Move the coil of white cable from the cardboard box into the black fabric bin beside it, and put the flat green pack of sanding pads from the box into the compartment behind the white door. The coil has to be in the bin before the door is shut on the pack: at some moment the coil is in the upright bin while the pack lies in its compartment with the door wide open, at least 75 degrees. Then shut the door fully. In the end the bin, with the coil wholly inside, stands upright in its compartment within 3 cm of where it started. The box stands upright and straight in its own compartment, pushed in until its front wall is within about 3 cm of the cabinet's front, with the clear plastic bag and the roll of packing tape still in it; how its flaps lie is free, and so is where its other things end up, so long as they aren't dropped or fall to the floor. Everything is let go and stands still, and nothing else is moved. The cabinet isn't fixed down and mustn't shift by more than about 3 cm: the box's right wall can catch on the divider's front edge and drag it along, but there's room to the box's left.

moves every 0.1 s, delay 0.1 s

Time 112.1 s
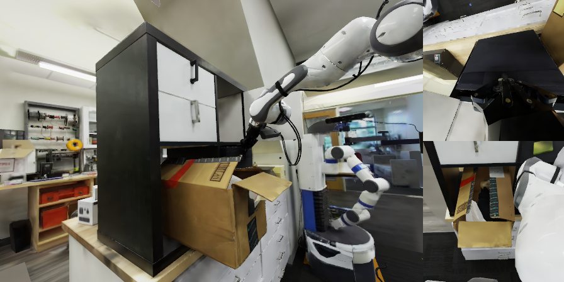C497 R545509476468580550425511435001e620440341

R530471466506485494500
R537464458507483494500
R540461456509482492500
R541462457510481491500
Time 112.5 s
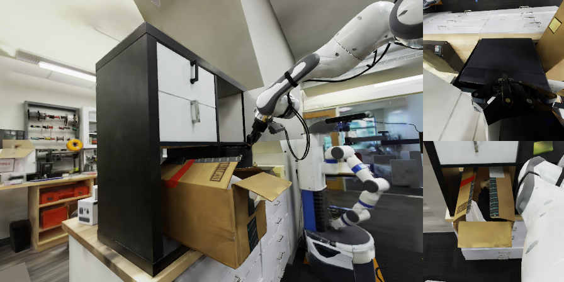C497 R552502469465579550436519426001e627435334

R539465462512481490500
R537467468514481489500
R535468473515481489500
R534468477515482489500
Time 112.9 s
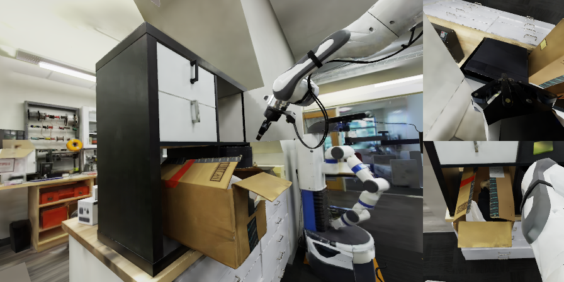C497 R561492459462577551452531418001e639428323

R534468478516482489500
R534466479516482489500
R536466480516482488500
R538465481516482488500
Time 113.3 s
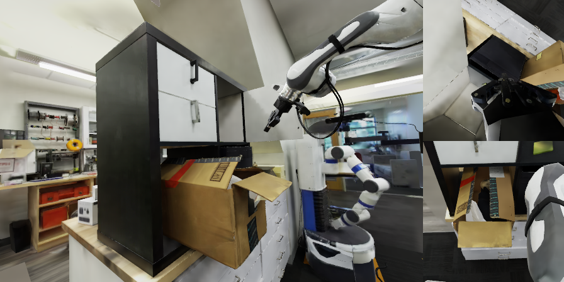C497 R570482452458573554473547416001e649426314

R542465482516482489500
R545466482515482489500
R546469484513484490500
R545472485512485490500
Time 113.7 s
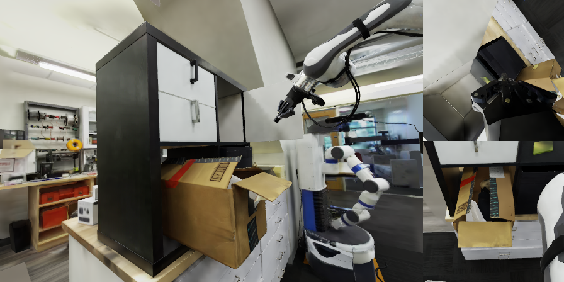C497 R583471447455568558497564423001e661426304

R540475488511487491500
R540478491510488492500
R541480494509489493500
R544480496509490493500
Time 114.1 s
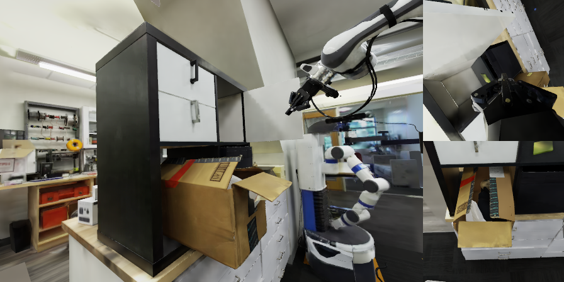C497 R595463444453565560513572432001e671428298

R546479498509490493500
R546479498509491493500
R546478498509491493500
R545478503508490494500
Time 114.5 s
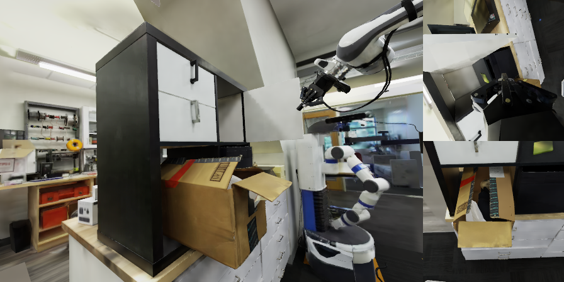C497 R607459444451563561523576440001e678430294

R544477508508490495500
R543476514507490495500
R541476523506491496500
R538475531505491496500
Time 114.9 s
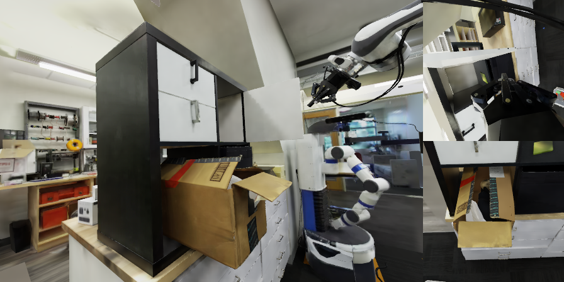C497 R622455445448560561533580450001e687434293

R535476536504492496500
R530476542503492497500
R527477546502493498500
R524478548501494498500
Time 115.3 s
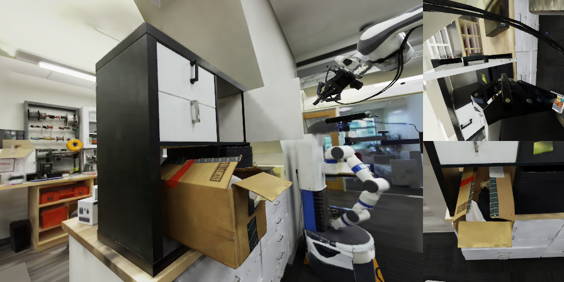C497 R633452452443558558539581456001e692436301

R517479541501497497500
R514479538501498497500
R511479533501499496500
R512480531501500496500
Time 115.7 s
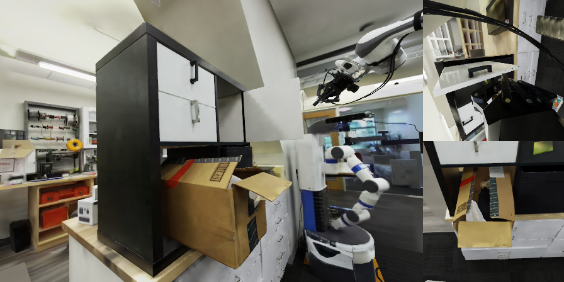C497 R638451461438557554541582459001e694438310

R512480528501500496500
R511480524501501496500
R510480520501501497500
R509480518501501497500
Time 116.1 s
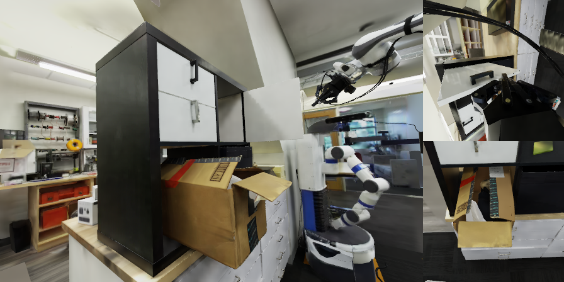C497 R640450468437558552542581460001e693438318

R508480517502501497500
R508480516502501497500
R508480516502501497500
R507481513501501497500
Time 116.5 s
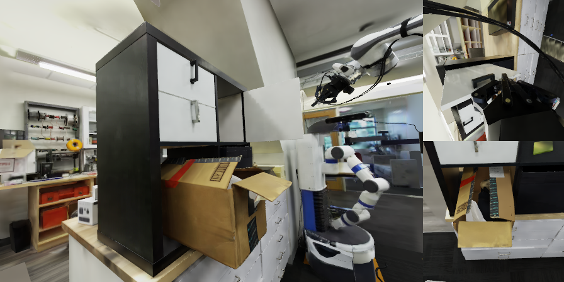C497 R642449471436558551543582461001e693439321

R506481510501502497500
R505481507501502497500
R504481506502502497500
R505481506502503497500
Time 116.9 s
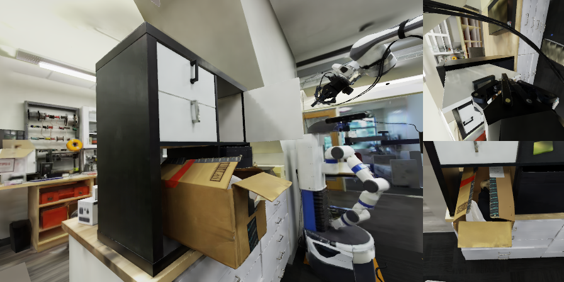C497 R642449472436558550543581461001e692439323

R504482506502503497500
R504484505501503497500
R503489504500502497500
R502494503
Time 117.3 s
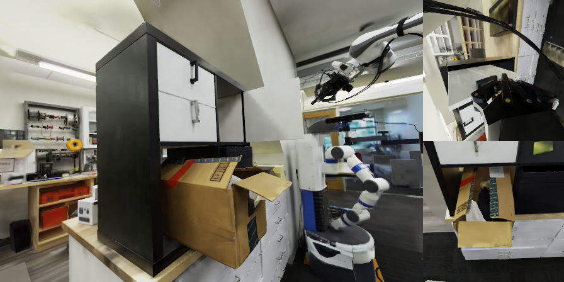C497 R643445473437558552544581462001e691438323

R501499502
hold
R501503499
R501502499
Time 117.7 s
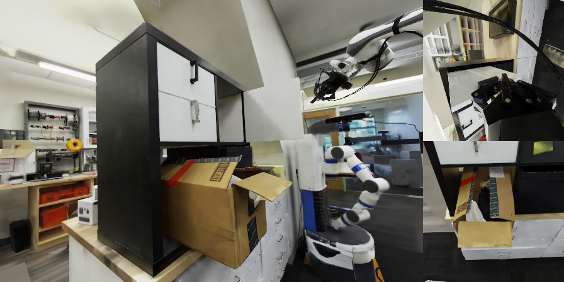C497 R643444474440560553546580462001e688437324

R500501498
R499500498
R498500498
R498500498
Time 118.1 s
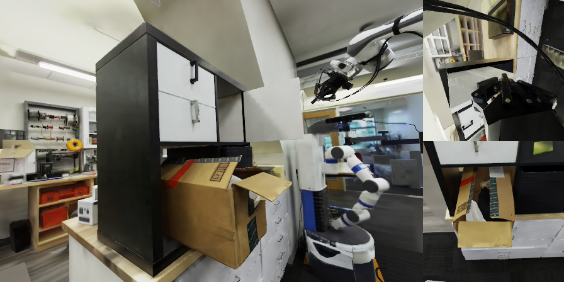C497 R644445474440560553546580461001e688437324

R498500498
R498500498
R486500507
R473500515501498502500
R475500516
R471498523
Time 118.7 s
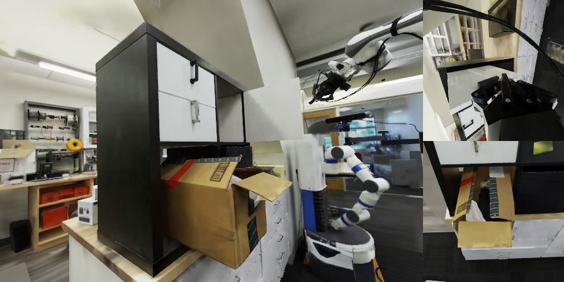C497 R640445475438560551545580461001e688437326

R471495527502499500500
R480494523
R477493526
R475492528502501499500
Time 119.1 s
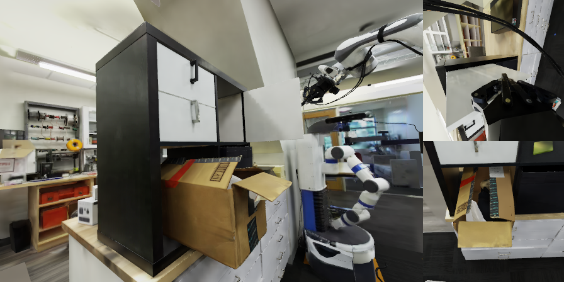C497 R630446480436559549545581462001e685438333

R483492524503501498500
R481492515503500498500
R480491505503500498500
R479491492503500498500
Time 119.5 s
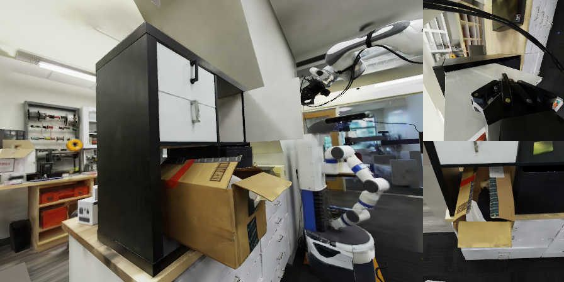C497 R621447484435559548545581462001e682439338

R476491482503501498500
R474493473503501498500
R474497467503502497500
R480502470503503496500
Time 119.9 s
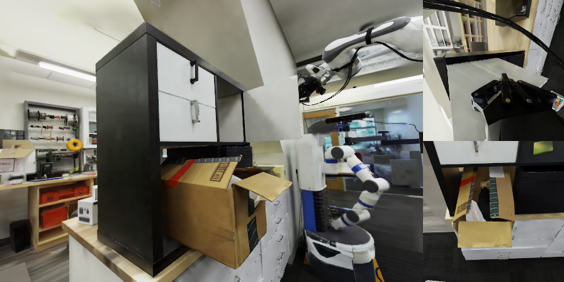C497 R612443478432557546544582464001e682438336

R478506471502504495500
R476509473502505495500
R477511478501505494500
R473513479501506494500
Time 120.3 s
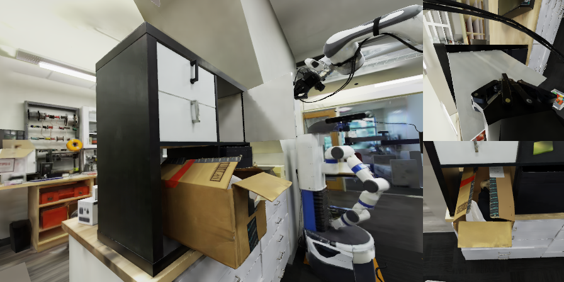C497 R603441468431555546543583465001e683436328

R471514481501506493500
R474514485501506493500
R471515487501506493500
R469516490502507493500
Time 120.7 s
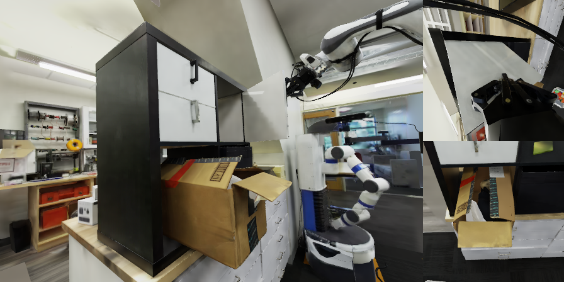C497 R592440459431555547543583464001e682434323

R472517493502507493500
R468517495501507493500
R466518496501507493500
R469517500501507493500
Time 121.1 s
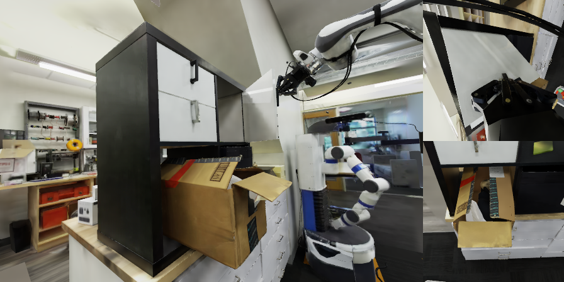C497 R581440453432555548542583464001e679432321

R466518503502507493500
R463518505502507493500
R466518508502507493500
R463518510501507494500
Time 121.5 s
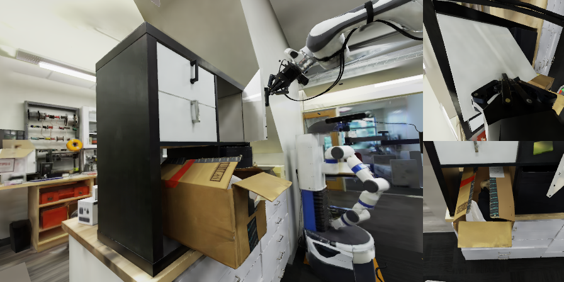C497 R569440449433556549542583463001e673430320

R459516513501507494500
R462513515501506495500
R458511518501506495500
R455510522502506495500
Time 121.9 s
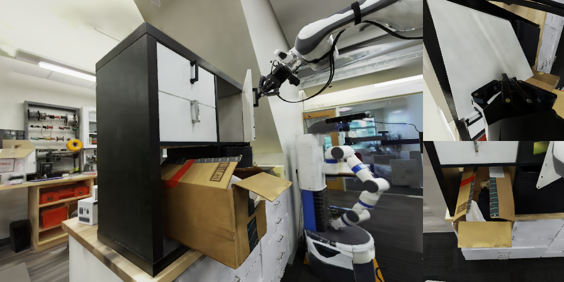C497 R558442448435557550542582461001e665428320

R458509523502506495500
R457508527503506495500
R456507530503507495500
R460507531504506494500
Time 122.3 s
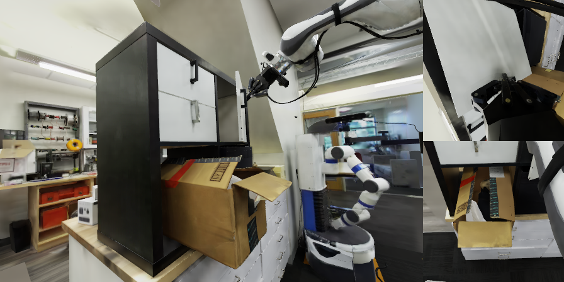C497 R545442449435557550540582459001e652427322

R461507533505506493500
R464507534505506492500
R468508533504505492500
R475510532504505492500
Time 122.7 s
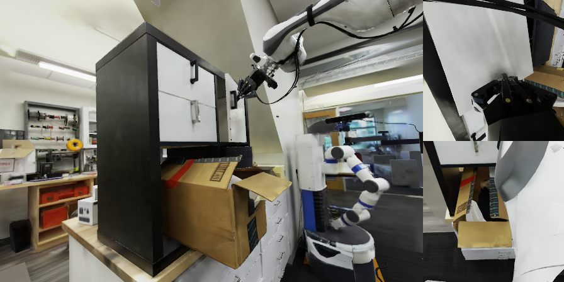C497 R535442453436556552538582458001e636428321

R480511530504504492500
R485512528503503493500
R489512526502503494500
R493512524502503495500
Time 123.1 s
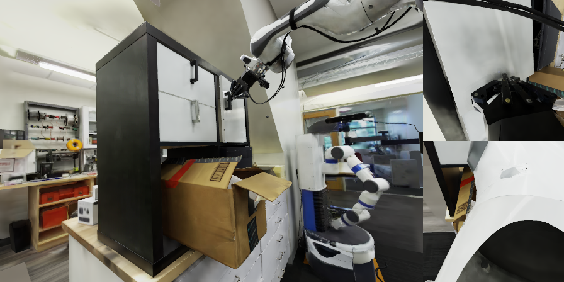C497 R526441457438557554539582458001e623432323

R495513523502503495500
R495514523502503495500
R495514524502503495500
R494515525502503495500
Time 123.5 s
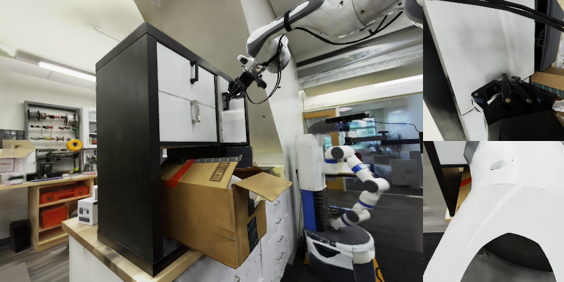C497 R524441458438557554539582458001e620434324

R495516524502503495500
R497516523502503495500
R499517521502503495500
R501517520502503495500
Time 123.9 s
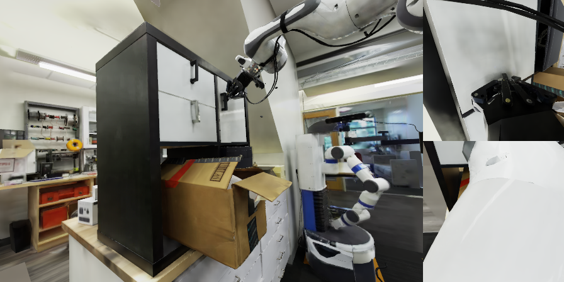C497 R522440460438557555539582459001e617435325

R502517519501503495500
R503517519501503495500
R502516518501503496500
R499514513501502496500
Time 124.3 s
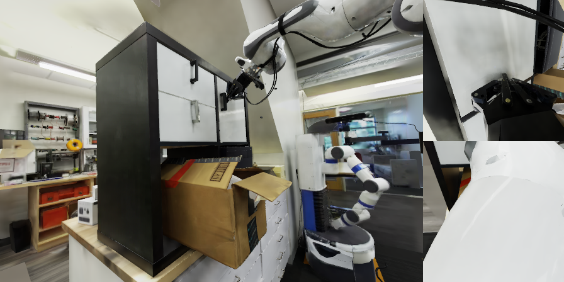C497 R522441462440558555540582458001e616436326

R497510507501501497500
R496506503
R495505502
R495505502
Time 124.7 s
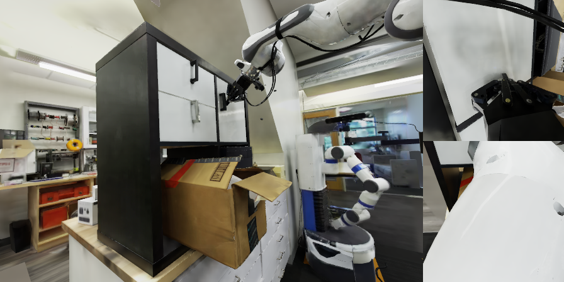C497 R523443464442559556541581458001e614437328

R495505502
R495505502
R495505502
R495505502
R495505502
R495505502
R495505502
R506507492498499495500
R518509481495499492500
R524510477494498490500
R530513469491498490500
R533518461488497491500
